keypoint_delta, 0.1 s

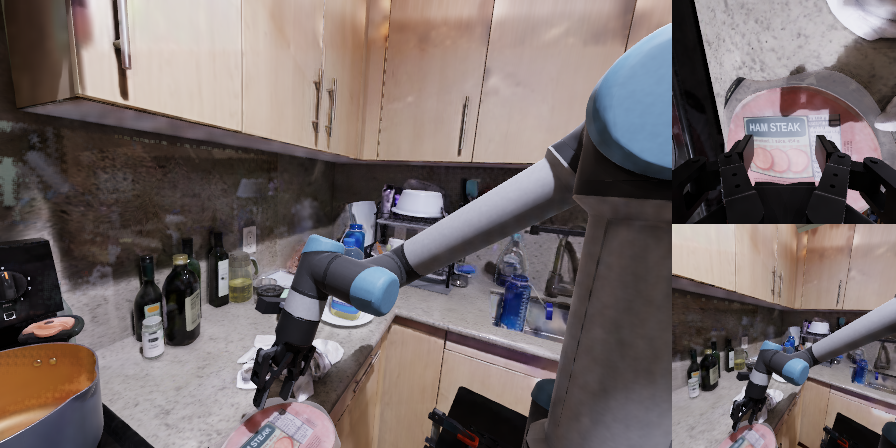R -91 398 439, -27 93 -24, 58 35 74, 55. Camera 483, 1 16 99, 100 -6 0

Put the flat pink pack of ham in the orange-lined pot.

R619530515432432486438483453
